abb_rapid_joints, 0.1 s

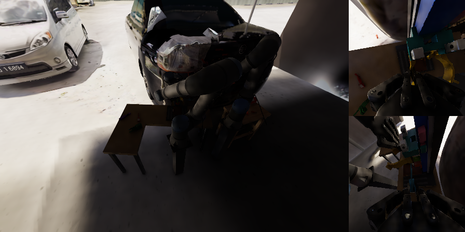R joints -56 -91 -144 -11 122 -21, 338 -10 701, -2 63 -78, 87 -37 -32, 16. L joints -71 -72 -144 -45 78 50, 367 177 699, 21 -15 -97, -55 -84 1, 9. Camera -509 482 1448, 66 -24 -71, -35 -94 0
T_ROB_R: MoveAbsJ [-55.7,-91.5,-143.8,-11.0,122.3,-21.0], vmax, fine, tool0;
T_ROB_R: g_MoveTo 15.6;
T_ROB_L: MoveAbsJ [-71.4,-72.3,-144.0,-44.9,78.1,50.1], vmax, fine, tool0;
T_ROB_L: g_MoveTo 8.7;

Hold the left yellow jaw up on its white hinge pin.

T_ROB_R: g_MoveTo 0.5;
T_ROB_L: MoveAbsJ [-71.3,-72.0,-143.7,-45.5,78.1,50.1], vmax, fine, tool0;
T_ROB_L: g_MoveTo 0.3;
